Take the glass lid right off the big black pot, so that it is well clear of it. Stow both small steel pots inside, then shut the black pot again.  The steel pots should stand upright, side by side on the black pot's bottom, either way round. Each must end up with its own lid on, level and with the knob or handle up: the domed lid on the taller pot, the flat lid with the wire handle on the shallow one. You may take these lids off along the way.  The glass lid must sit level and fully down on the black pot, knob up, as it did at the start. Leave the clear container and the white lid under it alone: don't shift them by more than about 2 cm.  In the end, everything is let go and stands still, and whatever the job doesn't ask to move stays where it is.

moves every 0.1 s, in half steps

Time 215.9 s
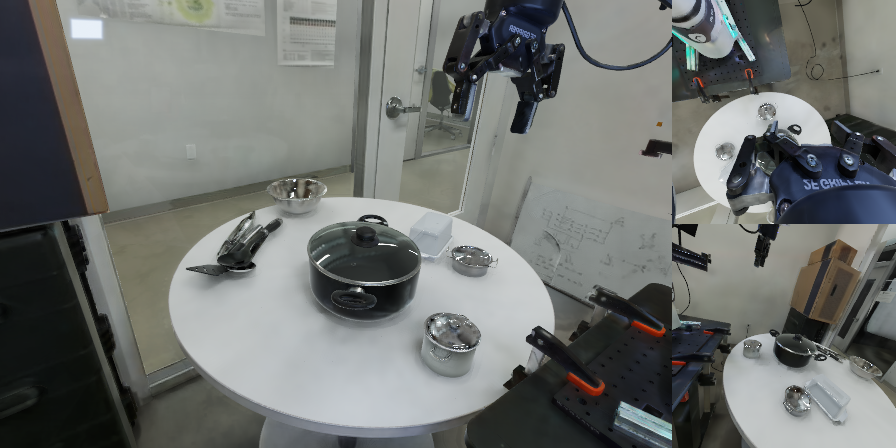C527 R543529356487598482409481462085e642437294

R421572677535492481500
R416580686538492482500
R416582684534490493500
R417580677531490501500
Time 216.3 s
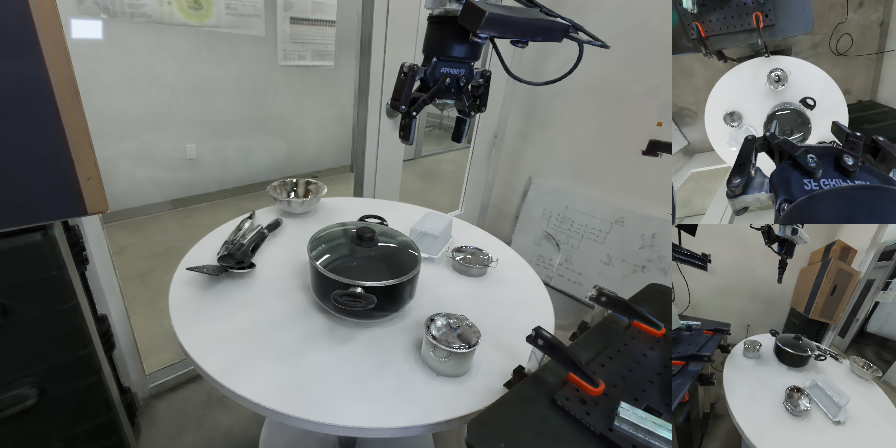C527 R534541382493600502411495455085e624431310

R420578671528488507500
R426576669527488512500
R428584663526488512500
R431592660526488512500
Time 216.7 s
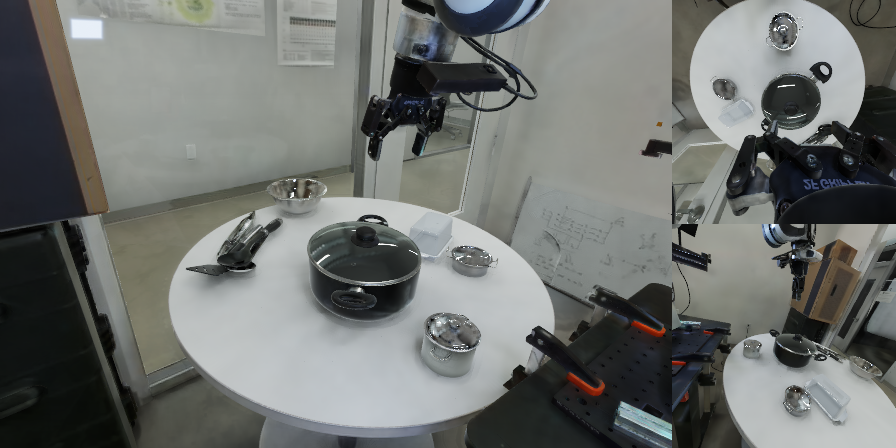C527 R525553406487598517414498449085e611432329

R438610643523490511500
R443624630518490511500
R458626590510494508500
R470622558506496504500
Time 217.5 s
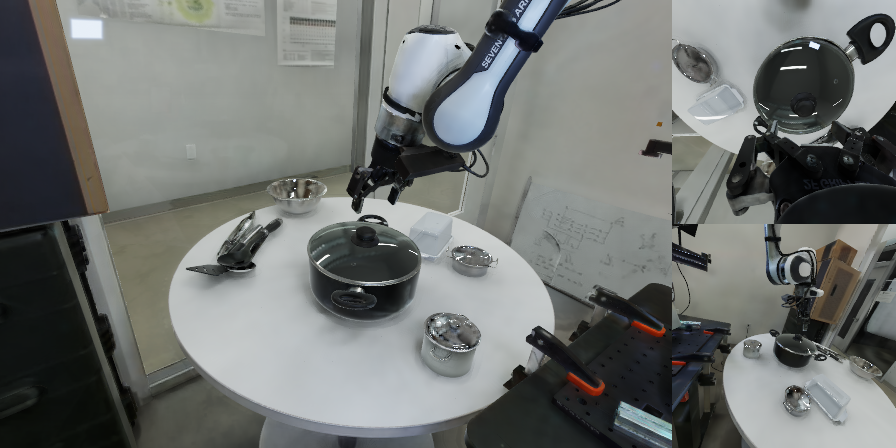C527 R520584421483596522417499444085e595445356

R500512500498502496500
R504506500497502495500
hold
hold
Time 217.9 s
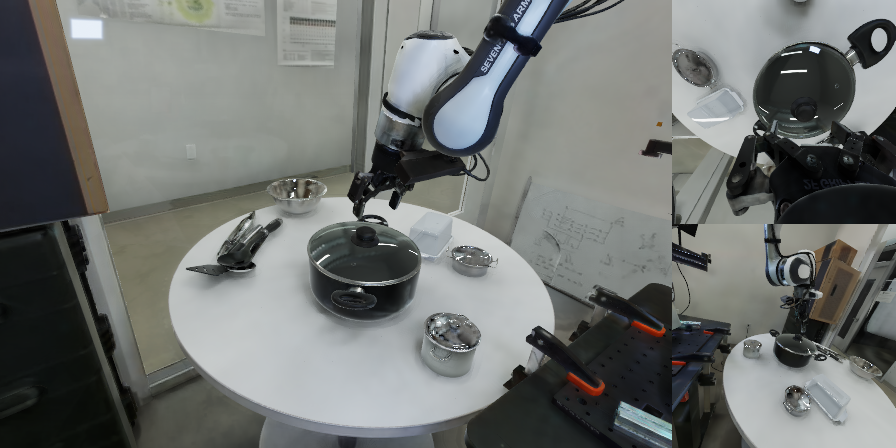C527 R521586420484596521417499444085e594445356

R500496504
R498496505
R497496503
R496496502
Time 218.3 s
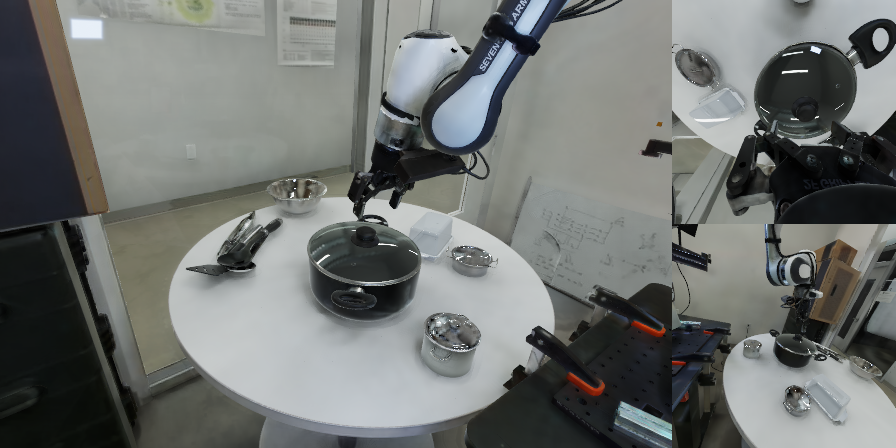C527 R521585420486597521417500444085e594445356

R496498502
hold
hold
hold
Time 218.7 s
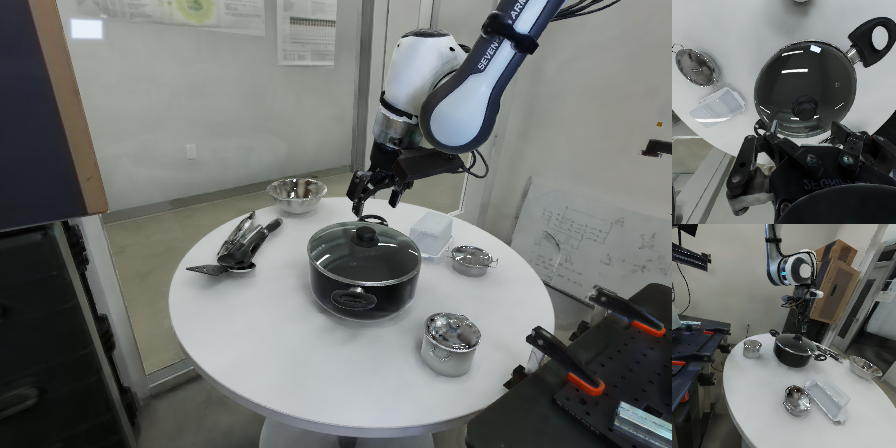C527 R521585421486597521417500444085e594445356

hold
R480518505501500502500
R460534510503500503500
R459548510
R466558511
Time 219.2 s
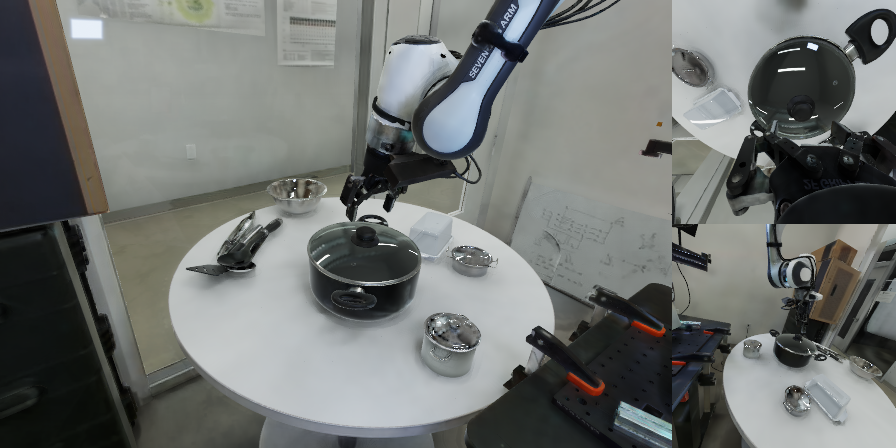C527 R517588420486597521416500445085e591448358

R482556513503498503500
R493548514504496505500
R502532510503496503500
R507520506502496499500
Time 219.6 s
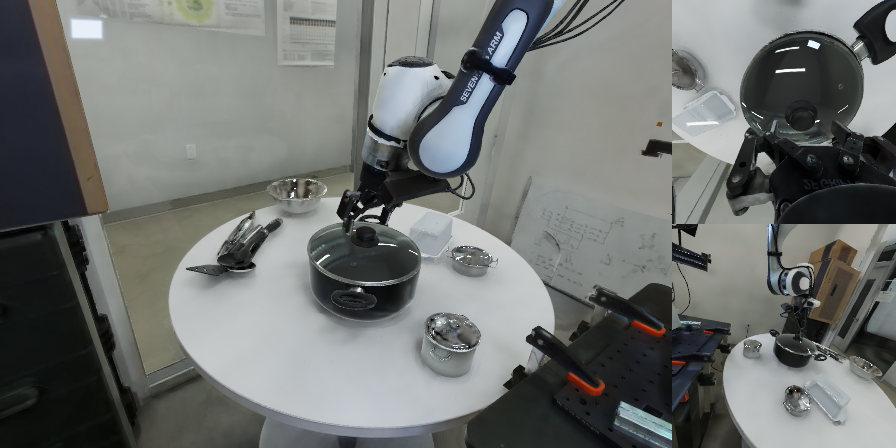C527 R517596421486597520416499445085e587452361

R503508503
R500500504
R500500504503496501460
R500500504503496501460
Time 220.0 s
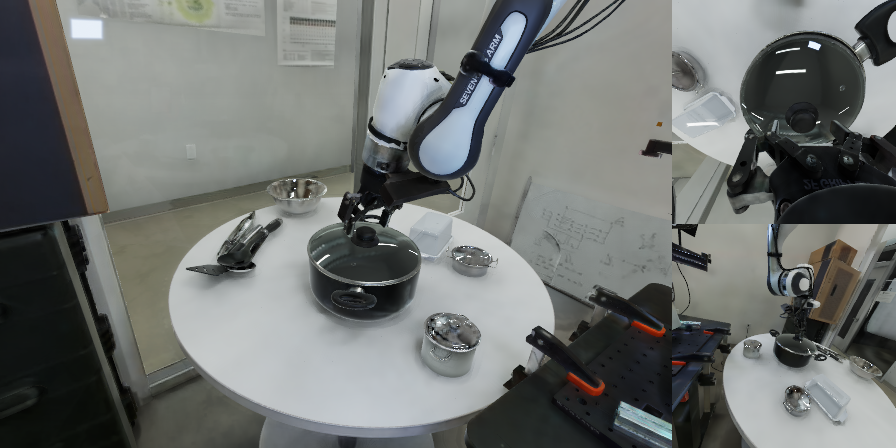C527 R517596421486597520416499445078e587452361

R500500504503496501460
R500500504503496501460
R500500504503498501460
R500500504503498501460
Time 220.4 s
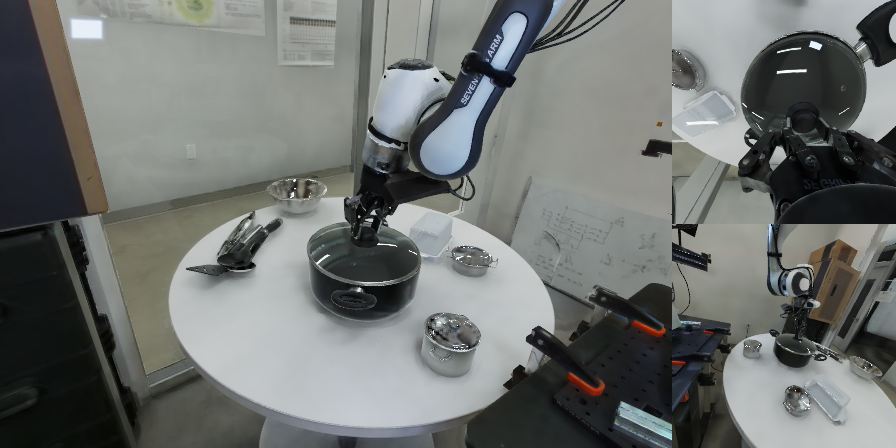C527 R517596421486597521417500445044e587452361

R505476497500500500460
R510452493498500496460
R516426510497500495460
R520398528
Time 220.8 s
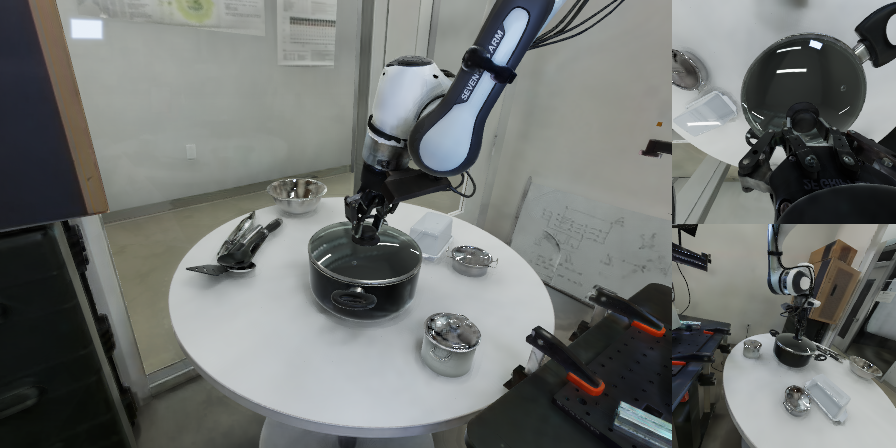C527 R518594421488597520417501445044e589451361

R526408589
R530430641500498500490
R533458672
R527482683
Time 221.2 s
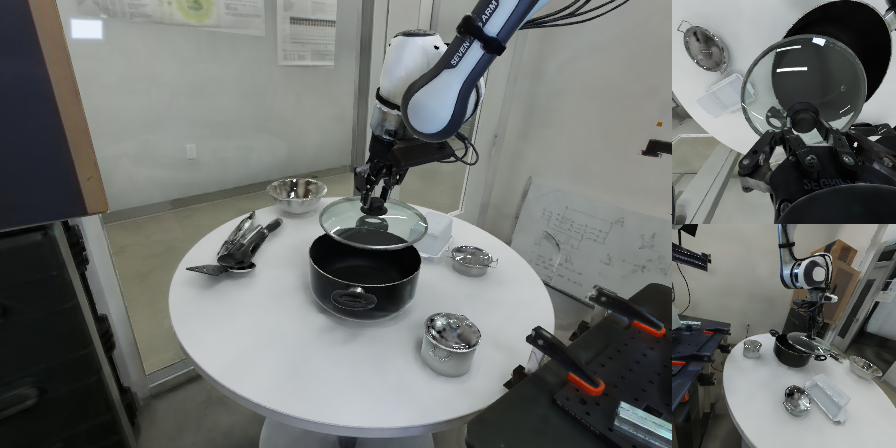C527 R524585440489597521416502446044e594451365

R516494678495496503490
R505498669493494503490
R498496666493494503490
R496490667493496503490
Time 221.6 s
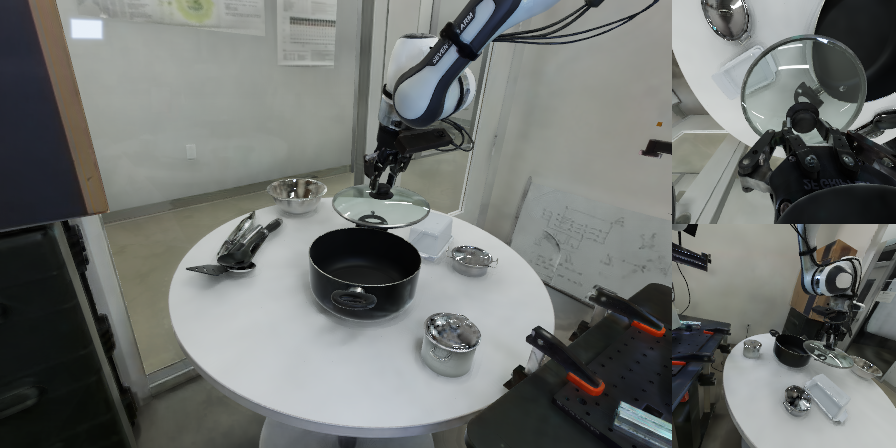C527 R530586466490597520416503445044e597460376

R496486667494496505490
R495484670494496505490
R495488665494494507490
R495492661494494507490
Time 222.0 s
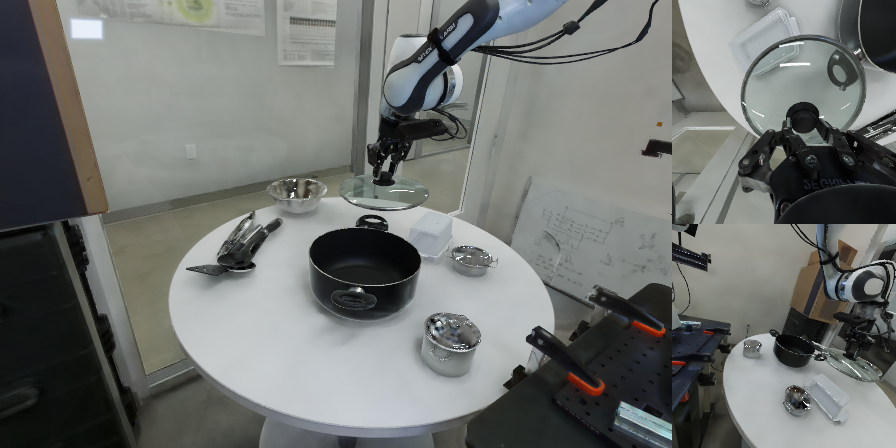C527 R534586489492598519417504445044e597474386

R486526636498496510490
R478558614501496511490
R465608582506496513490
R457642560509494516490
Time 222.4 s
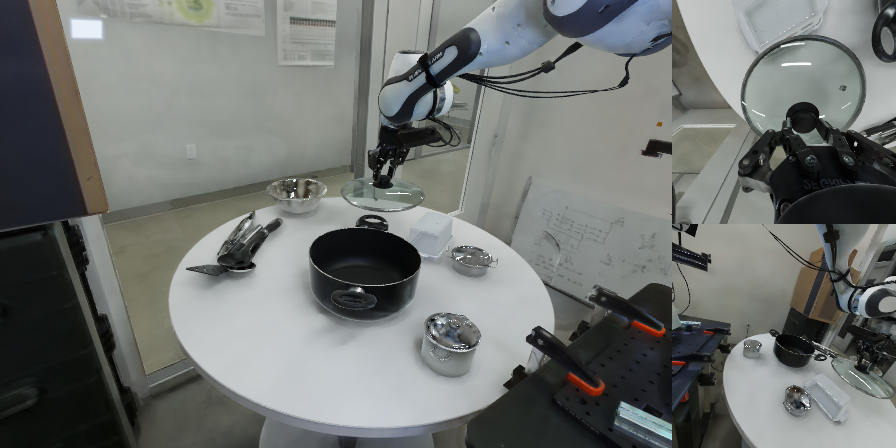C527 R535594503491598519417503445044e596490393

R456634538509494514490
R461610525508496512490
R471564518505496506490
R480528518503496505490
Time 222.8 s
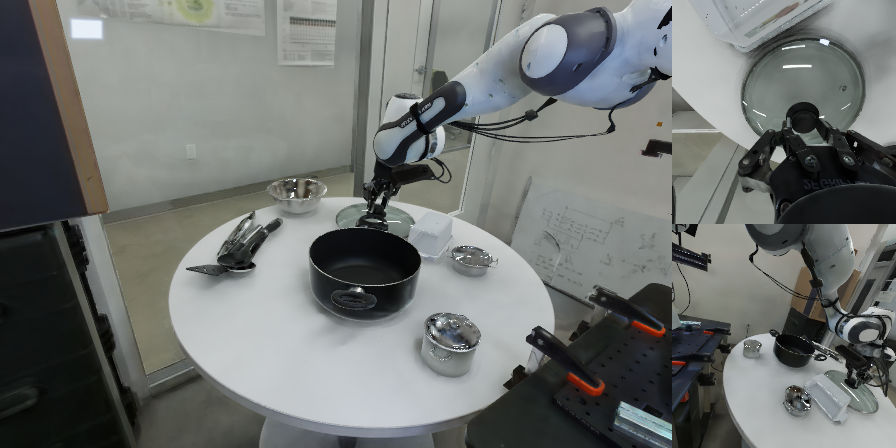C527 R532619503487597520417501444044e593510395

R482498519
R484486518
R487488515500498504490
R489494510
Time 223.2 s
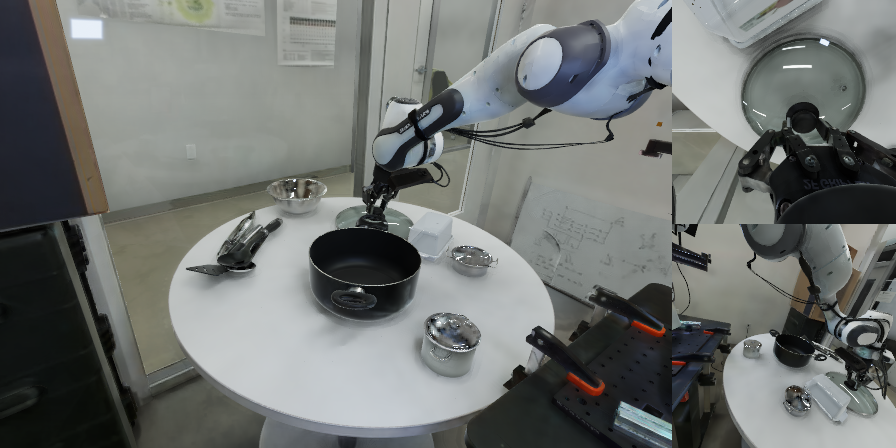C527 R532621504487597521417501444044e593513395

R488498508
R489500505
R489498505
R489498505
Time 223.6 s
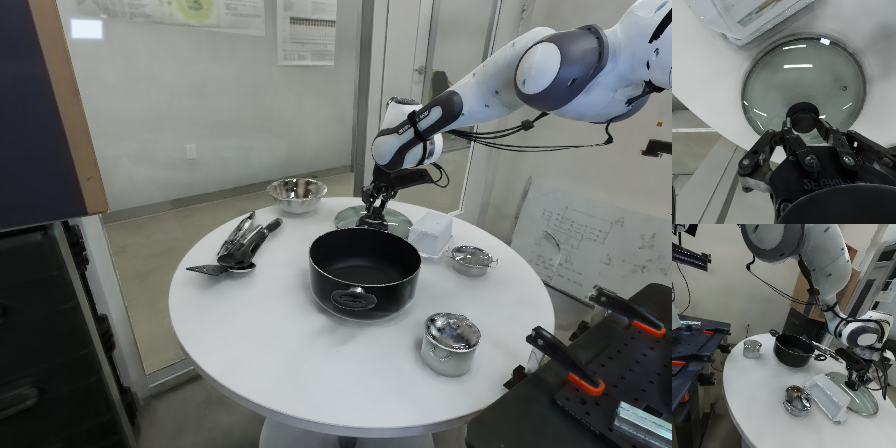C527 R531621505487597522417501445044e593515395

R491498504
R490498502
R492498502
R491498500
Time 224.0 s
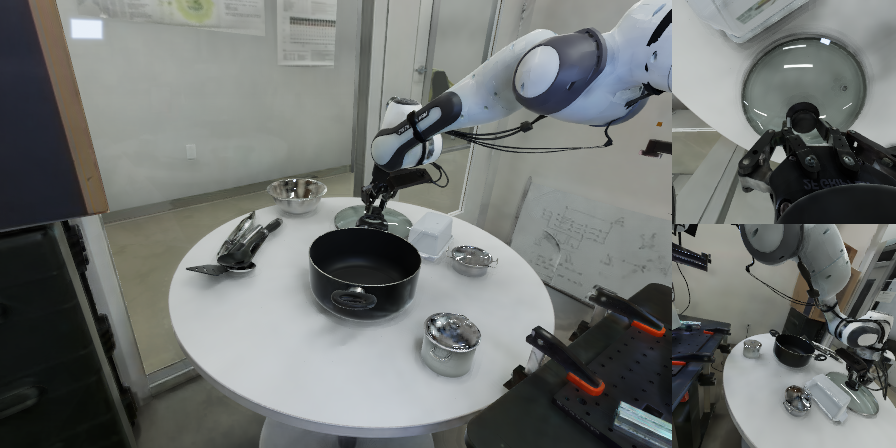C527 R531621506486597522417501445044e592516395

R493498499
R493498499
R493498499
R493498499
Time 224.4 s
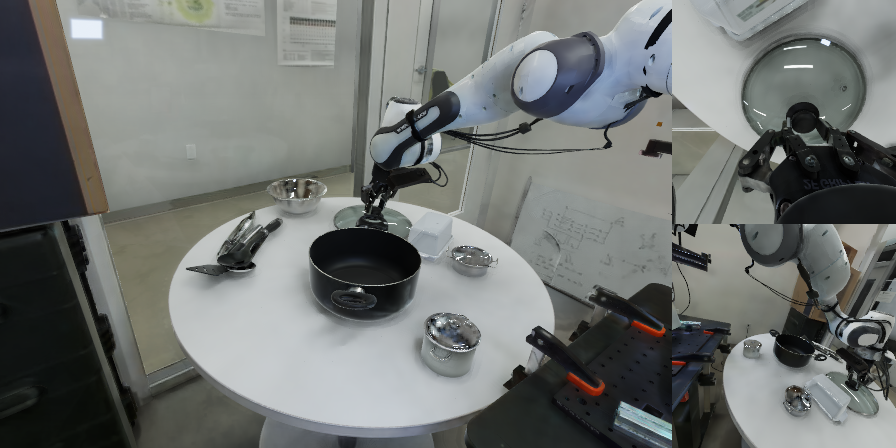C527 R531621506486597521418500443044e592517394

R496498500
hold
hold
hold
hold
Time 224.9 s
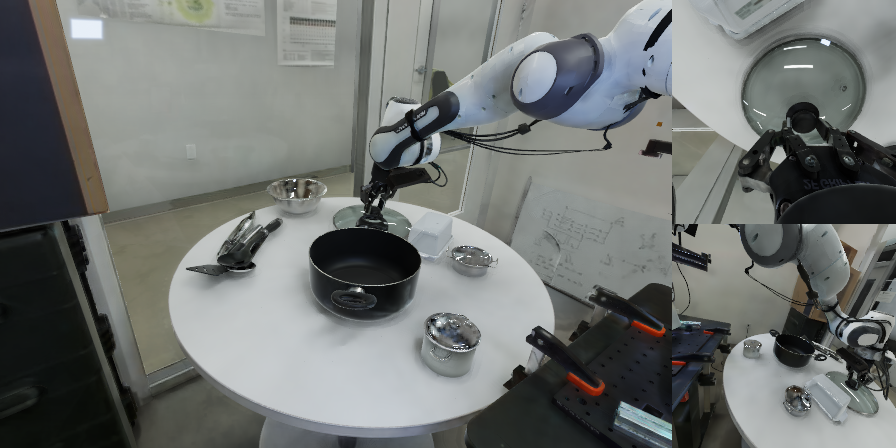C527 R530621506485597521418500443044e592518394

R499498498500500500532
R499498498502500499532
R499498498502500499532
R502498499502500499525
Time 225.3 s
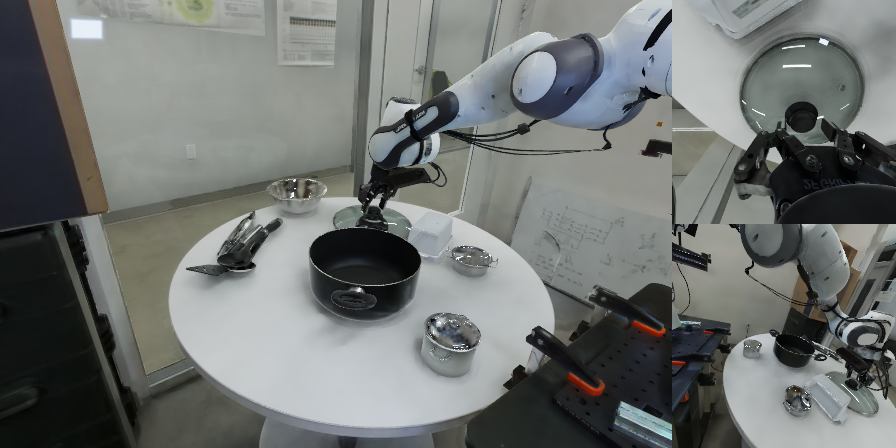C527 R530621506485597521418500443064e592517394

R503464503503500501516
R503430507504500500507
R524412485502496499500
R549408458501494497500
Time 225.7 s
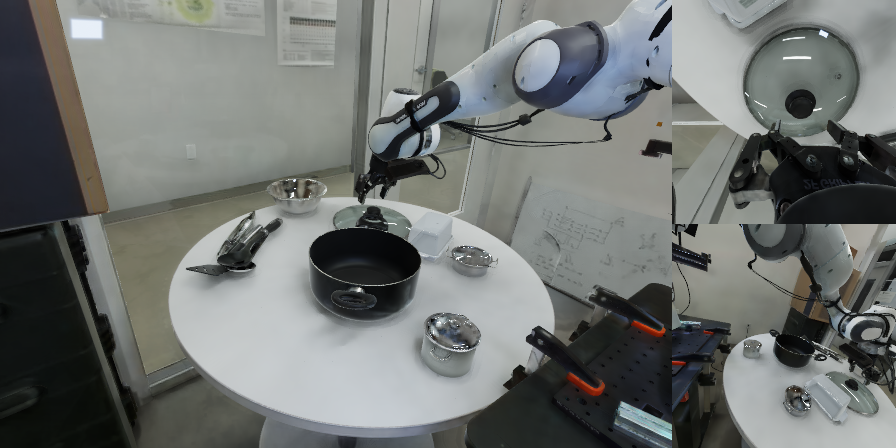C527 R528613508484596524418500443076e593511394

R593418406492482493500
R633428359485470487500
R658446313476458480500
R669480259463450473500
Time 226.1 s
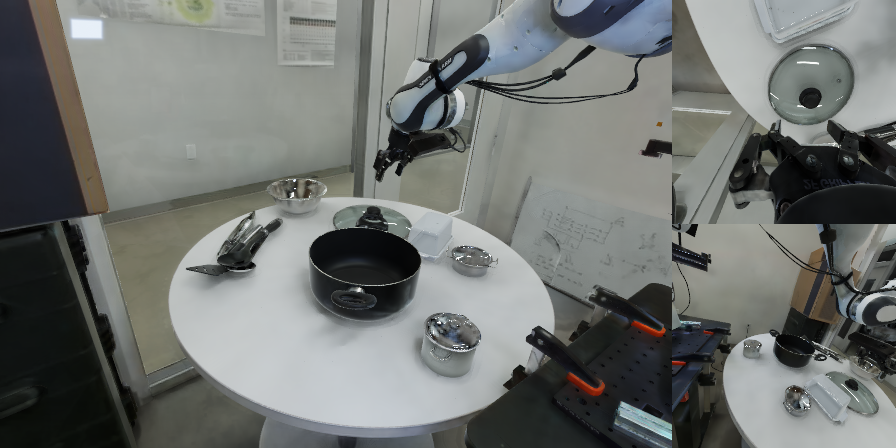C527 R542594506483595524425503434076e601488393

R664518221459446468500
R658536207458444466500
R646522234469446470500
R637486282482450475500
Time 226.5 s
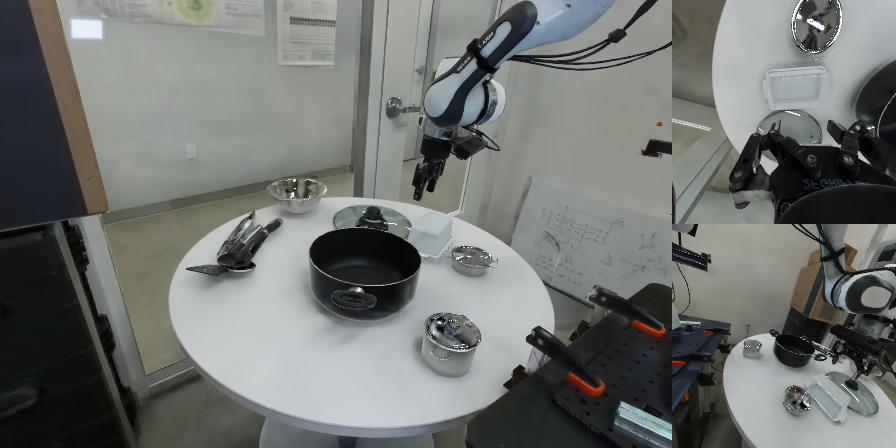C527 R560598478491599506441499419076e611469387

R620462335493460481500
R604458368500470487500
R578478396502478490500
R558496416504484494500
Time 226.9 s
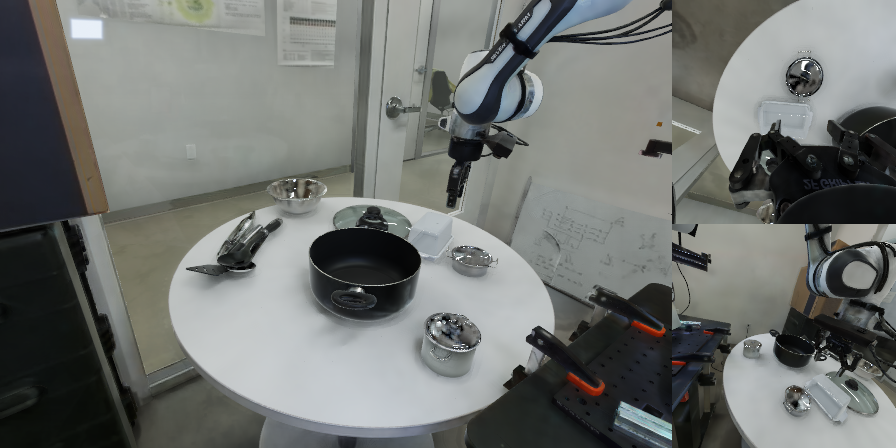C527 R576595459498600501454500411076e616456378

R531516444503488497500
R514528467503492497500
R505524482503494497500
R502520490
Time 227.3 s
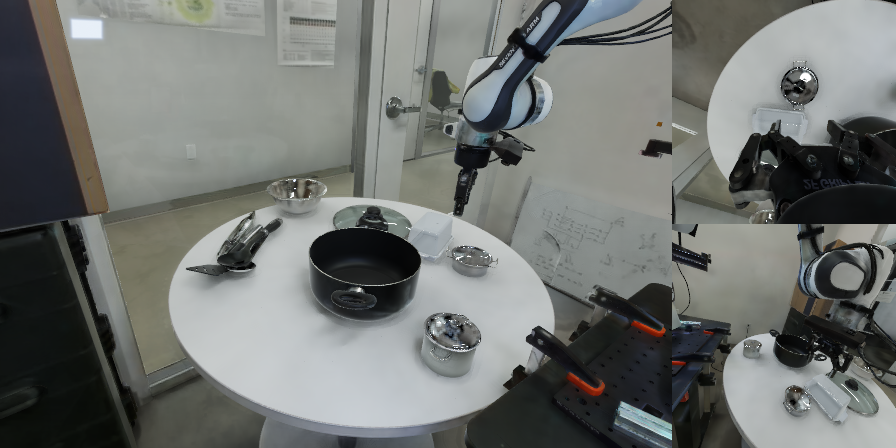C527 R578598455499600500457500410076e617454377

R504516489501496497500
R505512487
R503510488
R504506489
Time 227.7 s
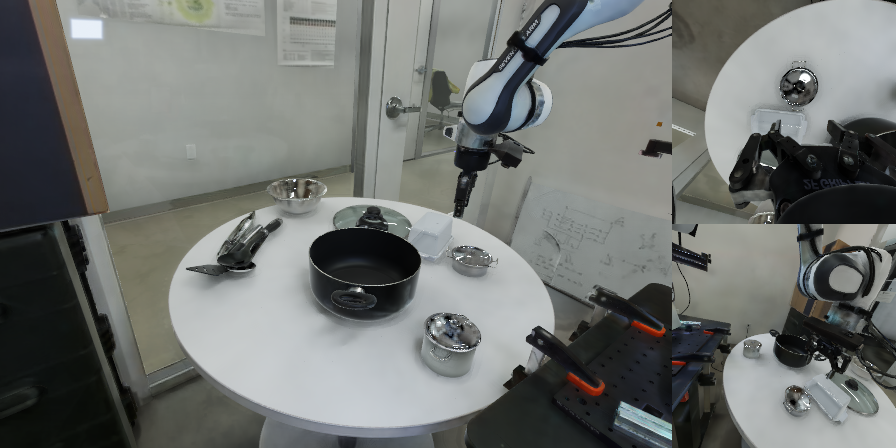C527 R578599454499600500457499410076e617455377

R504506489
R504506489
R504506489
R504506489
R503504492
R502502495
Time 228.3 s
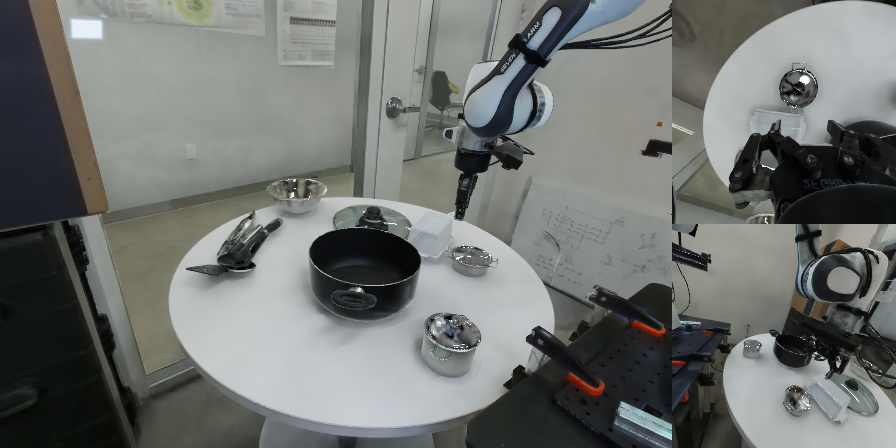C527 R579600453499600500459500409076e617455377

hold
hold
hold
hold
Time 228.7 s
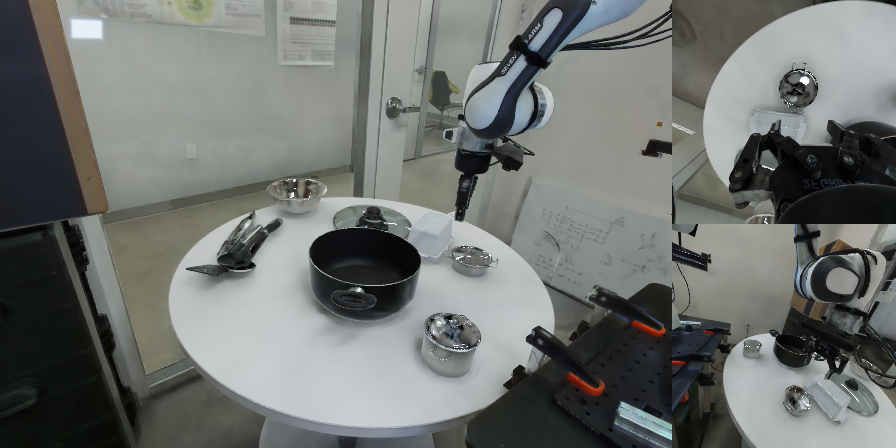C527 R579600453500600500458500409076e617455377

hold
hold
R502496499
R502496499
hold
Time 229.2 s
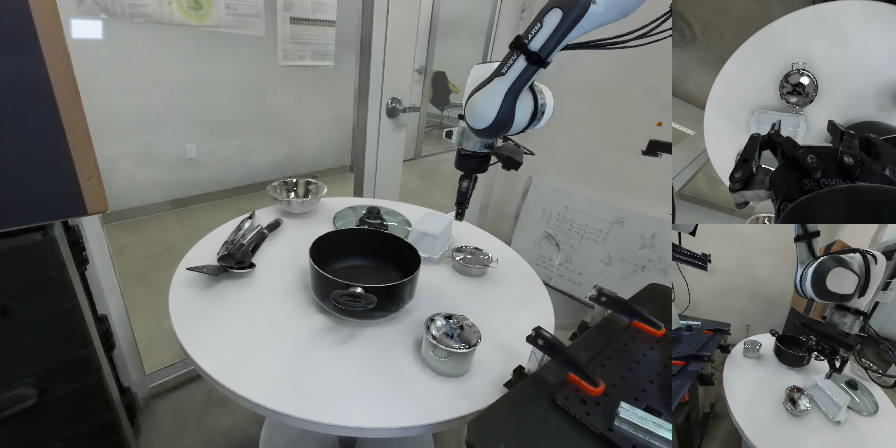C527 R579600453500600501458500409076e617455377

hold
hold
hold
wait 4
R528500494
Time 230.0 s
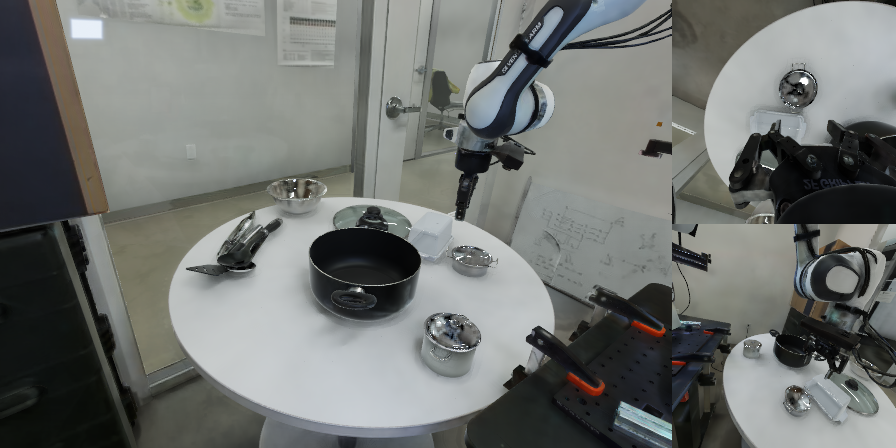C527 R579599453500600501458501409076e617454377

R555498486503498501500
R597500471
R625502456505494502500
R632522452505492502500
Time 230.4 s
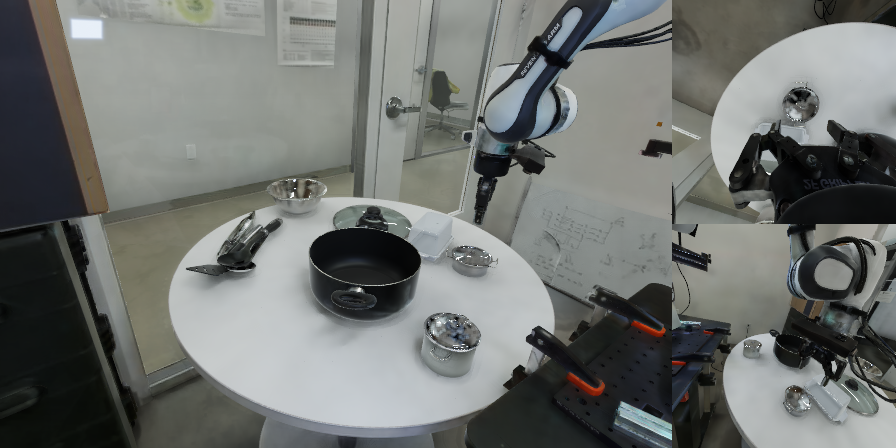C527 R592600449501600502457502410076e621452375

R625540451505494502500
R578574464503494503500
R535600480502494504500
R497600495500492504500
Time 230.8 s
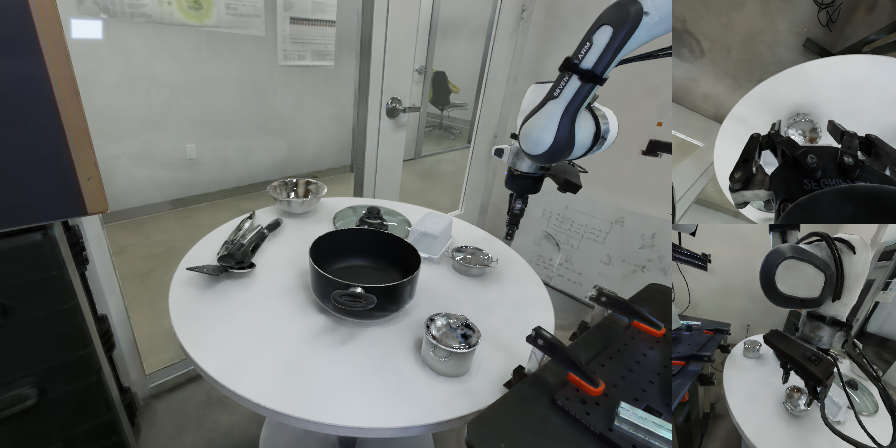C527 R606609443501600504457504410076e625453376

R478596504497494503500
R476580511496496502500
R482568519
R490564522
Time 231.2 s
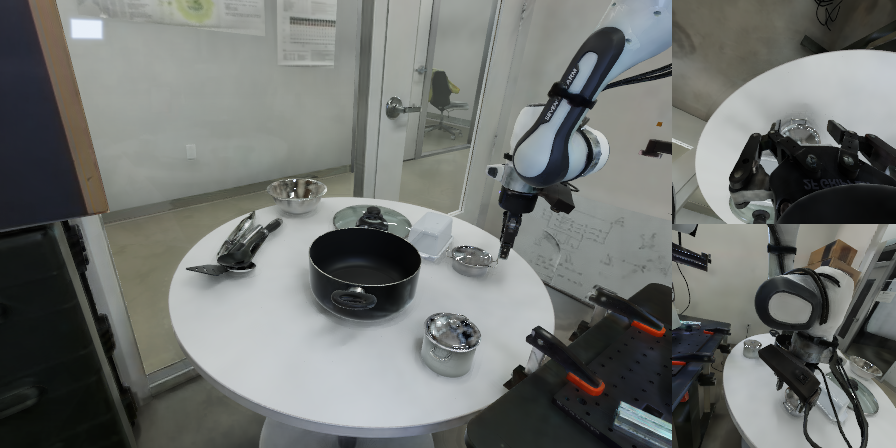C527 R604618441500600502459502409076e623459382

R495564522
R496560520
R495554518
R494544516498500501500
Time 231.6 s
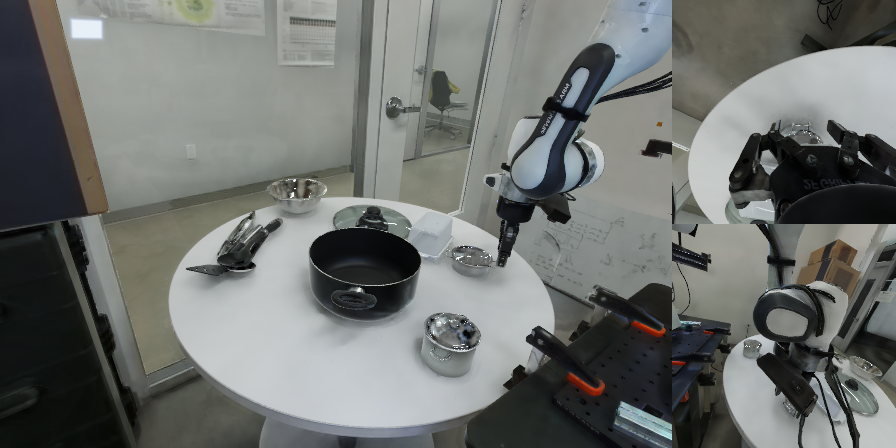C527 R604624441500600502459502409076e622463385

R494536516
R495528513
R497524508496500502500
R497522508
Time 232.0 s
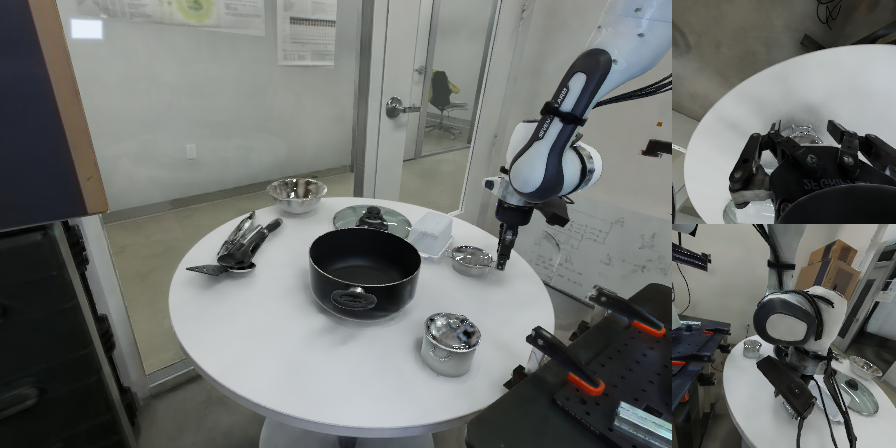C527 R604626441500600501459501409076e622465386

R498520510
R498520510
R496520511
R496520511
R496520511
R498518510
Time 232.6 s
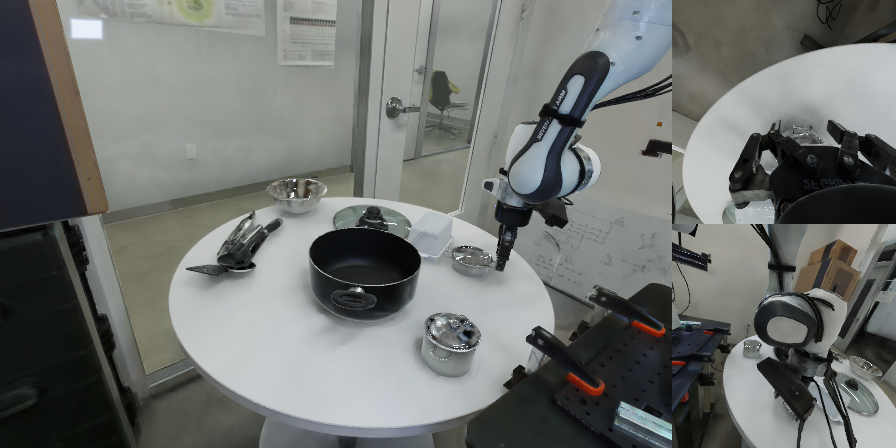C527 R604627441500600501459501409076e622466387

R496514506
R497506503
hold
hold
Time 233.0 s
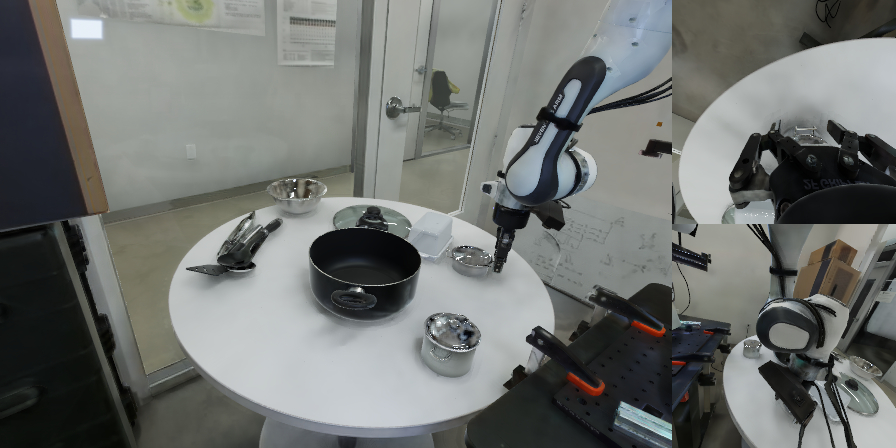C527 R603629442499600500458499409076e623468388

R502496499
R501496497
R501496497
R501496497
R501496497
R501496497
R501496497
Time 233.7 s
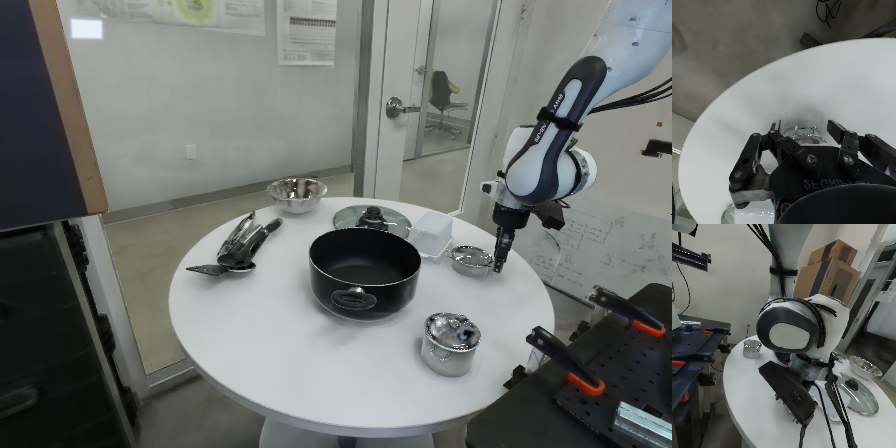C527 R603629442499600500459499409076e623468388

R501496497
R501496497499500498460
R501496497499500498460
R501496497502500499460
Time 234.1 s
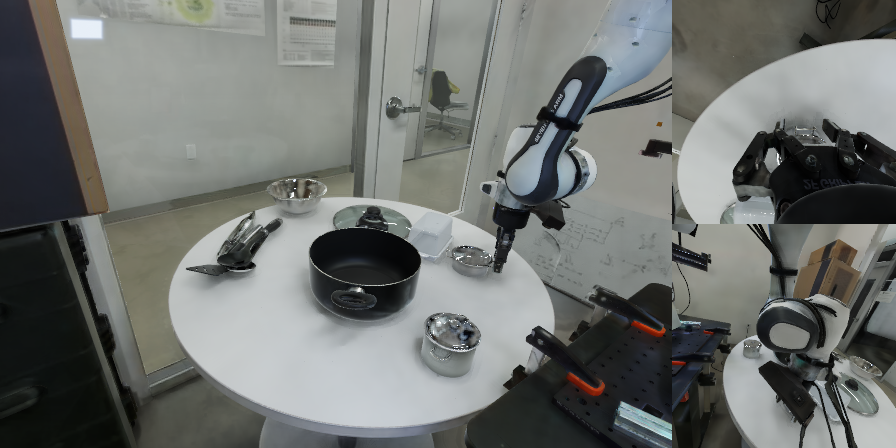C527 R603629442500600499459499409058e623468388

R502496499502500499460
R501496497502500499460
R501498497502500499460
R502476486499500498466
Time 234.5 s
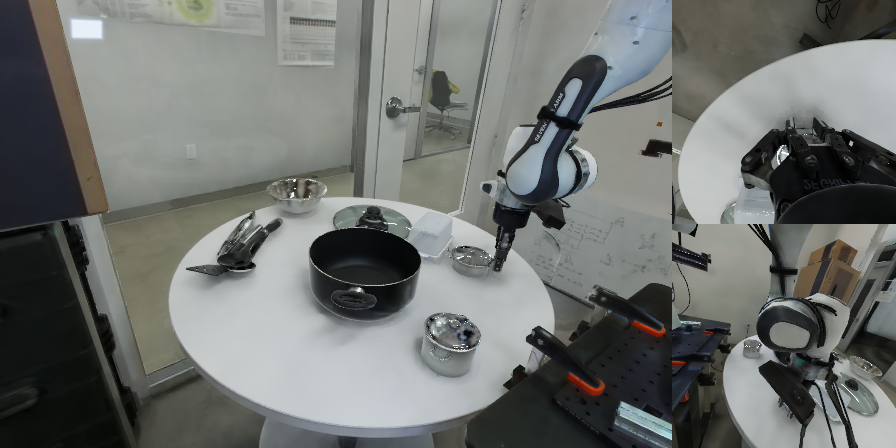C527 R603628442500600499459499409034e623467387

R503452479497500499466
R503416474495500498466
R502386475
R492366477
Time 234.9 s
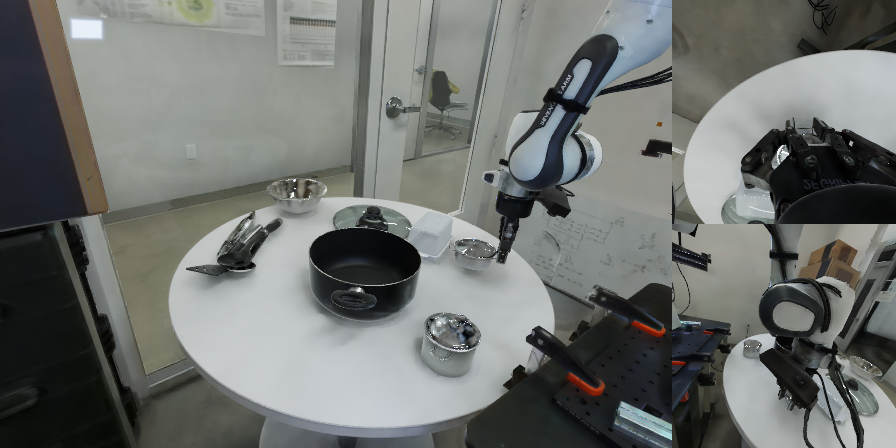C527 R603619440501600498460499408034e623460382

R483358477496504502490
R431378459498524501490
R382400444500540500490
R341432432500560500490
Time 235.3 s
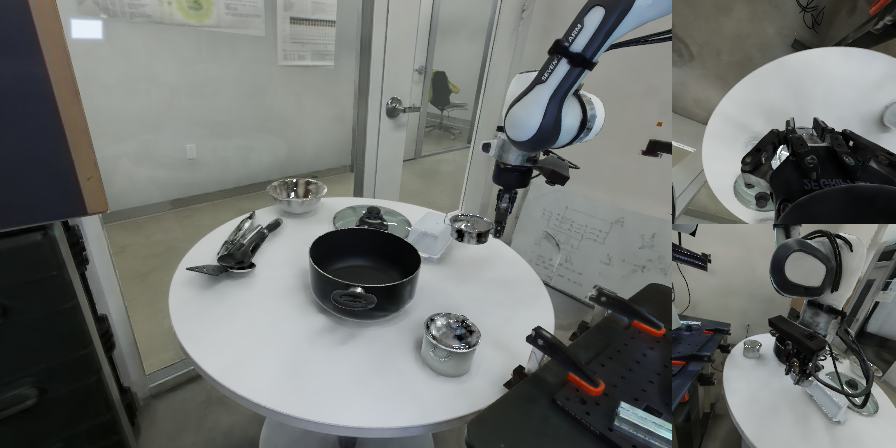C527 R593601436501600498451499413034e620448370

R319456427502574499490
R321468428502582499490
R333470434501588497490
R347468441499590498490
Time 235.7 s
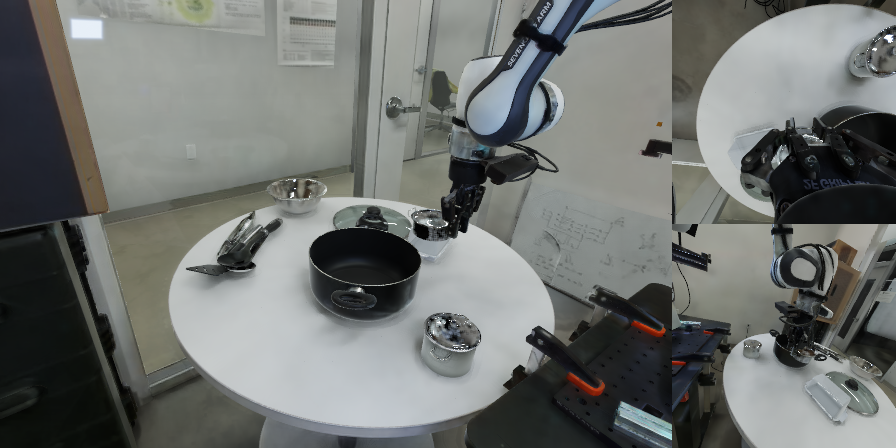C527 R565596424501600498422500437034e608445363

R353466449501592497490
R354464455501586497490
R351464459501580497490
R363474466499566498490
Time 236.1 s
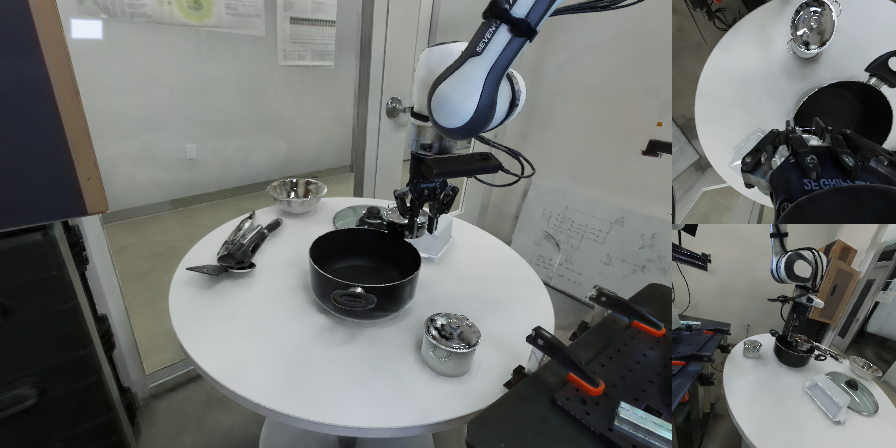C527 R543591414502600499404501472034e599444357

R378486475500552500490
R403502494502538504490
R421518510503528505490
R447534520503520505490
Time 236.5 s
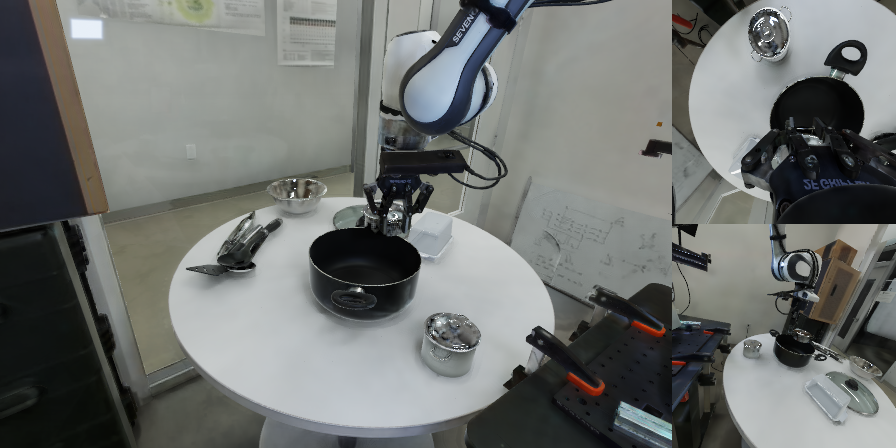C527 R530589410501600501401501487034e594444355

R465546525502514504490
R479544525502510504490
R487538524501508502490
R489528518499506503490
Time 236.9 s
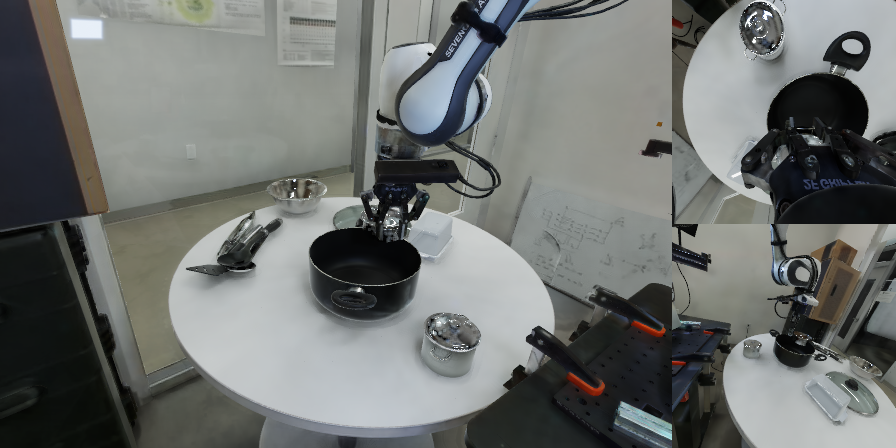C527 R529593411500600500401500490034e592446357

R489520514498506501490
R486516513
R486514513
R486514513
R486514513
R486514513
R486514513
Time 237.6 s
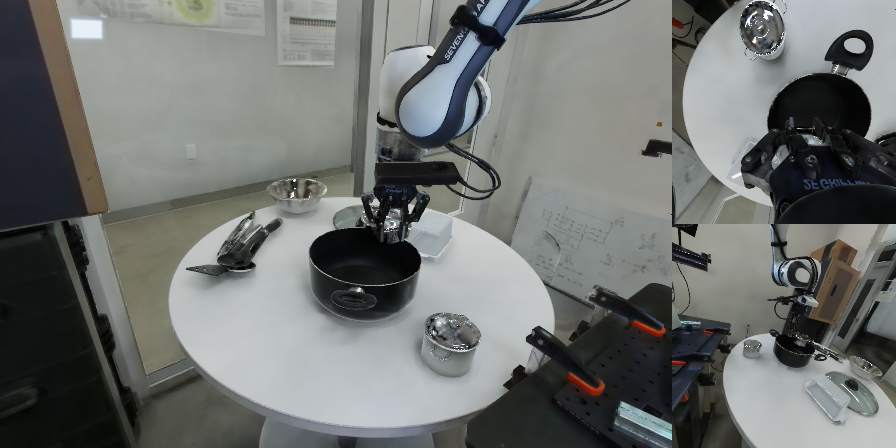C527 R529594411501600500400501490034e592447357

R485512511
R489510510
R492506506
R495502503
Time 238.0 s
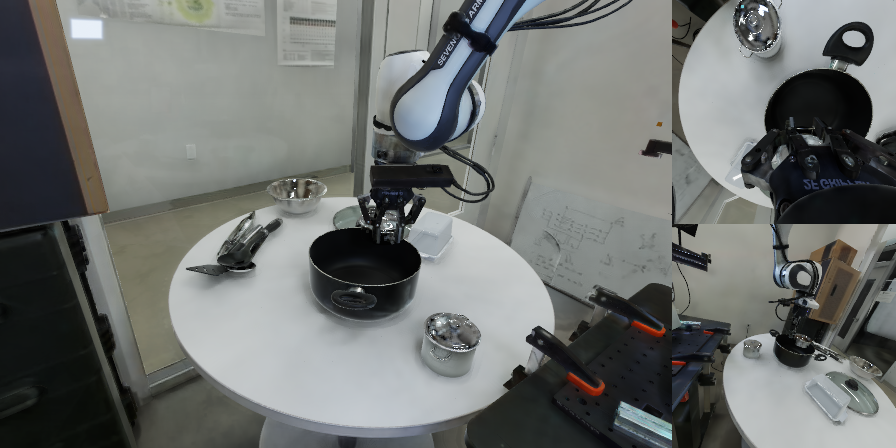C527 R528596412500600500400500492034e590449359

hold
R499496498
R501496497
R501496497
R501496497
R501496497
R501496497
R501496497
R503496497
R495528504503498501490
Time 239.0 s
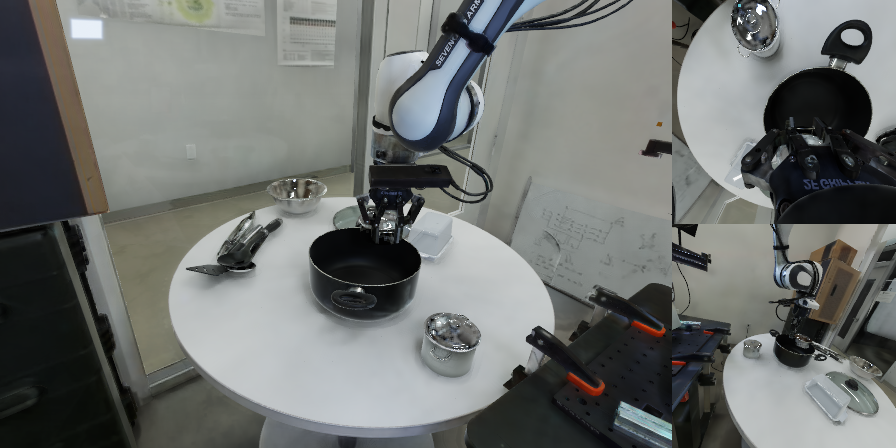C527 R527596413500600500400500493034e590449360

R487558510504498505490
R489584510
R494602507
R497606508
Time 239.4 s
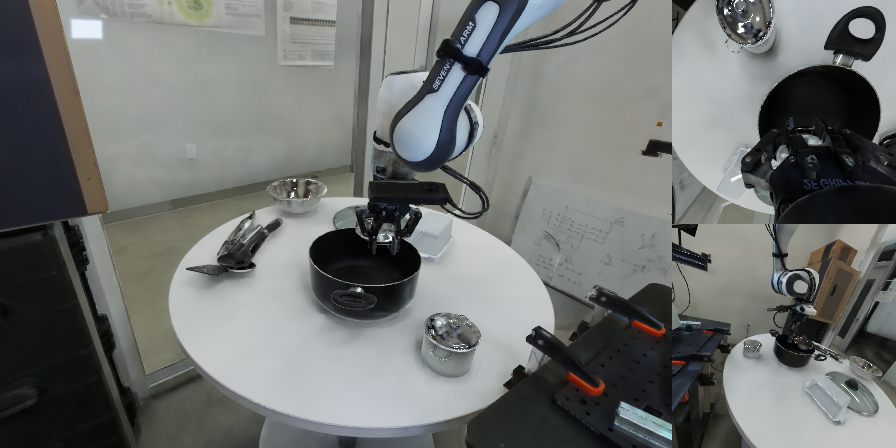C527 R527605413497600501400497493034e587454363

R496602511
R494596511
R494594511
R494582511
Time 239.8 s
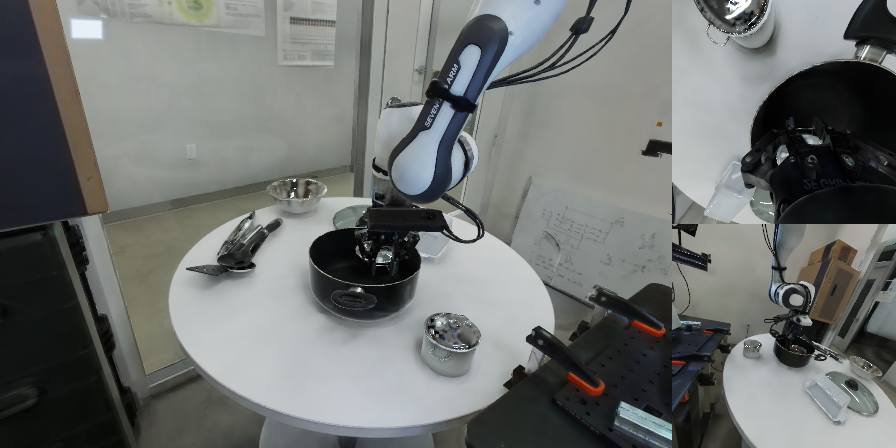C527 R527617412497600500400497493034e581461368

R495572509
R497554508503498497490
R499540507
R499530507
